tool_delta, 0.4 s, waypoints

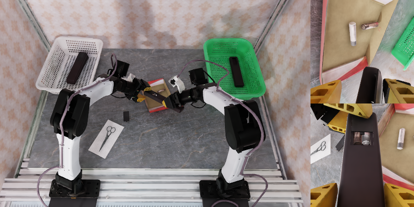R 56 880 507, -78 61 12, 52 52 68, 47. L -35 900 562, 74 66 15, 53 -70 47, 45. Camera 981, 0 87 49, 100 0 0

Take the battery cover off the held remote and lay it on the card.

R504500498500502499453 L504502489497500503499
